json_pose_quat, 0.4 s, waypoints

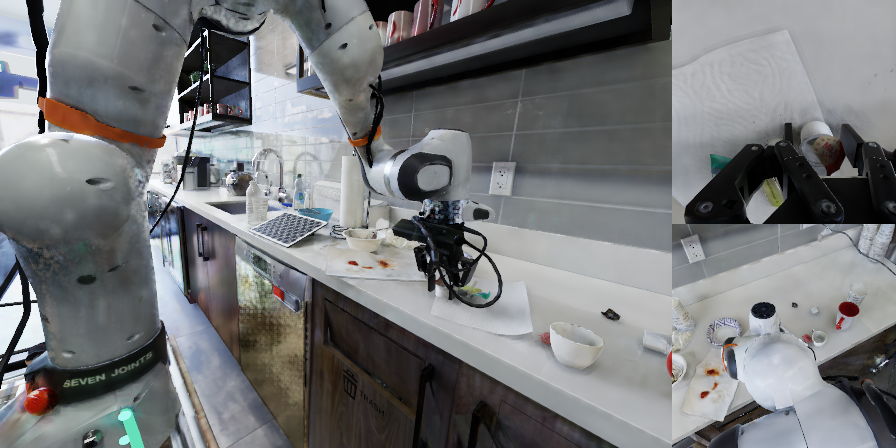R 577 -141 18, 12 -1 -99, 3 100 -1, 47. Camera 17 -424 289, 63 75 -21, 77 -64 3
{"arm": {"position": [0.577, -0.141, 0.018], "rotation": [0.062, 0.013, 0.998, -0.005], "gripper": 0.047}}

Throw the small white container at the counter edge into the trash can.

{"arm": {"position": [0.582, -0.142, 0.015], "rotation": [0.063, 0.014, 0.998, -0.004], "gripper": 0.033}}
